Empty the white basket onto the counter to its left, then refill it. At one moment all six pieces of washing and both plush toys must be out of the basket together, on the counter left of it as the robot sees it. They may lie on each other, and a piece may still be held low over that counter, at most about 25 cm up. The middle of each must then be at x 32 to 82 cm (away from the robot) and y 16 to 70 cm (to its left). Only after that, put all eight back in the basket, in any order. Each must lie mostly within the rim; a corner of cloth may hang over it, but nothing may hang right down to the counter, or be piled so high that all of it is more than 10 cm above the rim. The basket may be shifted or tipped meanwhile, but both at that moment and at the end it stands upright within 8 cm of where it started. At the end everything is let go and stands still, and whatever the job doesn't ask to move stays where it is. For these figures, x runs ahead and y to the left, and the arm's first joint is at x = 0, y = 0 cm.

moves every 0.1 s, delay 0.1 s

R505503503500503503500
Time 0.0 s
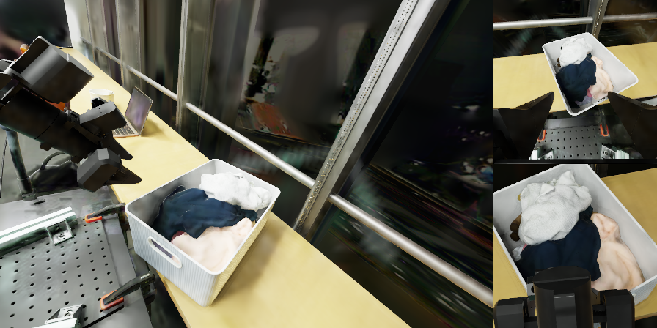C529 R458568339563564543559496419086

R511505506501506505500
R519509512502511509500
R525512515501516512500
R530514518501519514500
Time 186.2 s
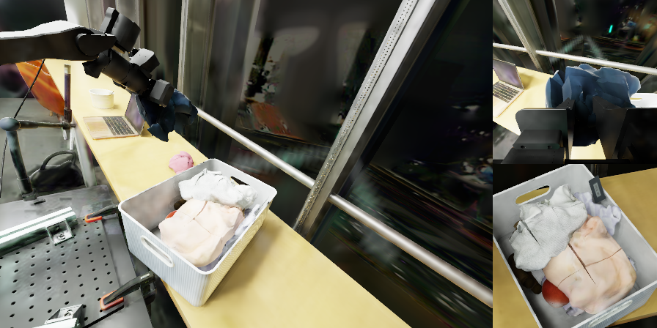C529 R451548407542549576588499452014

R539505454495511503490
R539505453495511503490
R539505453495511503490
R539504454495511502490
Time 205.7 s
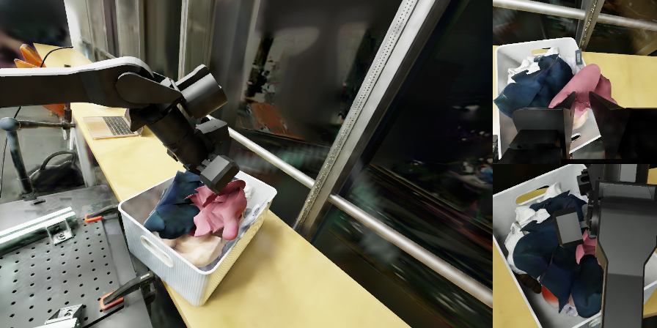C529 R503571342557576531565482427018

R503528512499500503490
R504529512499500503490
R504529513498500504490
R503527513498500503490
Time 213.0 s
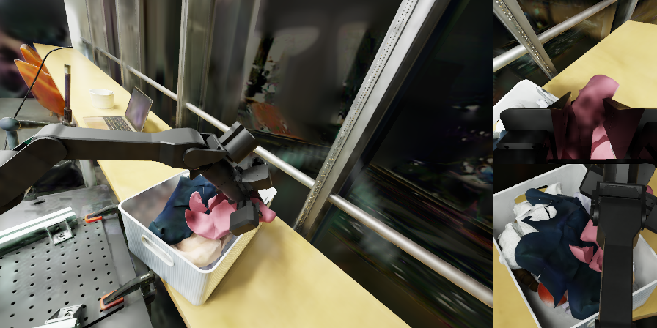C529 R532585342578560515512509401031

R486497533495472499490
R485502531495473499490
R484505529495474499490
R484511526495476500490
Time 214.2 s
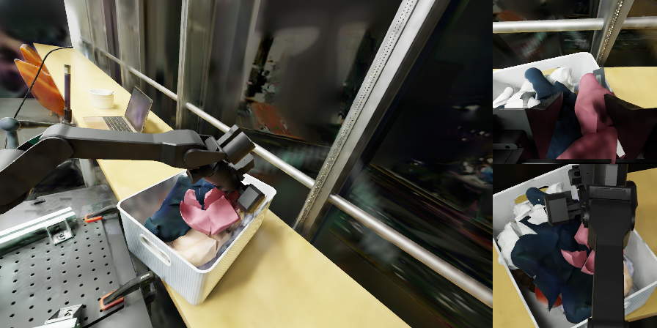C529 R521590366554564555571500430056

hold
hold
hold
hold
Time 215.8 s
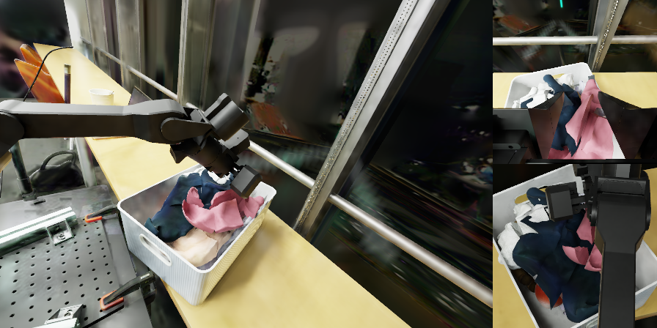C529 R514570358557560556571499430054

R490473490
R492479492
R496490496
R499496499
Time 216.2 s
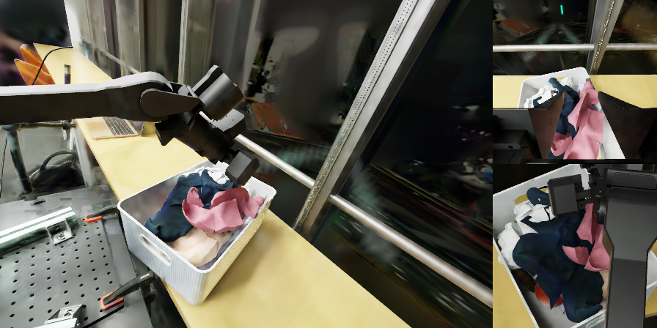C529 R511561355558559557571499430054

hold
hold
hold
hold
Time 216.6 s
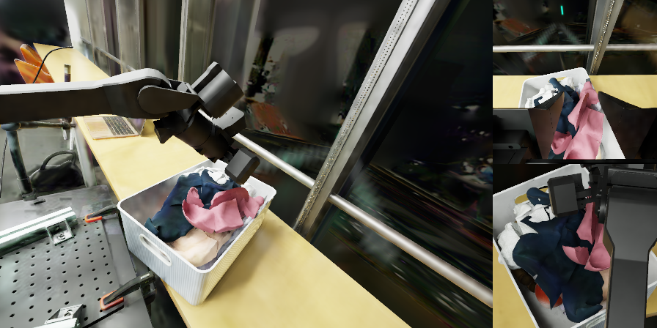C529 R511561355558559557571499430054

hold
hold
hold
hold
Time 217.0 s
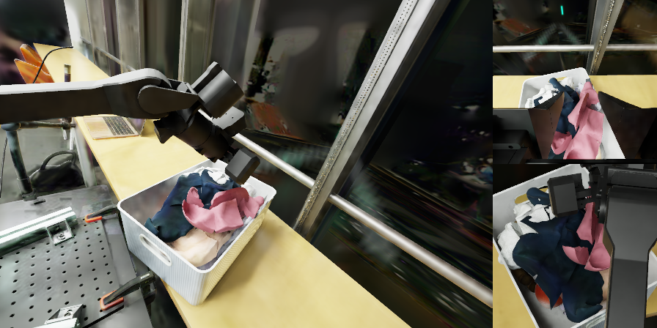C529 R511561355558559557571499430054

hold
hold
hold
hold
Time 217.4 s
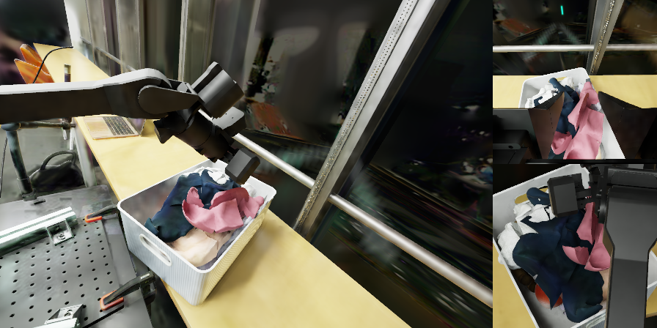C529 R511561355558559557571499430054

hold
hold
hold
hold
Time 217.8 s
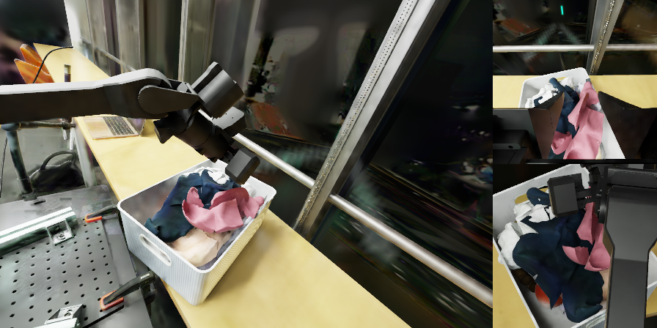C529 R511561355558559557571499430054

done
